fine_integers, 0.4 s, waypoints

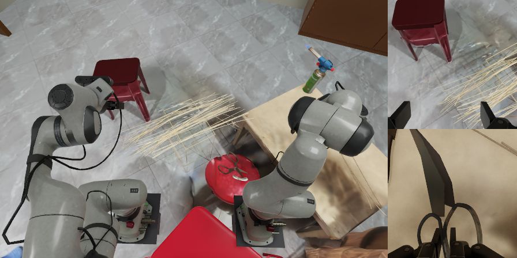R 373 -672 486, 4 0 -100, -73 -68 -3, 14. L 352 364 820, 50 1 -86, 0 -100 -1, 88. Camera -153 1 1594, 46 1 -89, 2 -100 0
37305,-67155,48562,-28640,12440,-618,1443,35216,36404,82006,-30268,25,-8154,8820

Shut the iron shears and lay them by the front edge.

29137,-61251,47391,-25936,17704,9,43,35215,36404,82005,-30267,26,-8154,8820
